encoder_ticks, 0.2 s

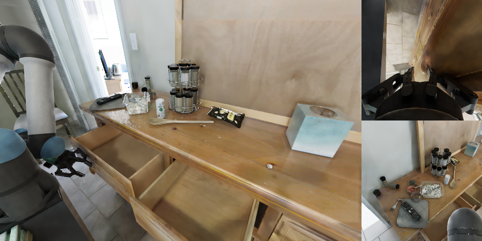R joints -128 -39 159 -196 -141 -51, 163 116 -174, 51 -60 -61, 85 45 27, 41. Camera 132 -546 337, 62 62 -48, 70 -72 -2
593,1609,3856,-177,448,1467,41

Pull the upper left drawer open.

603,1603,3858,-163,452,1481,40
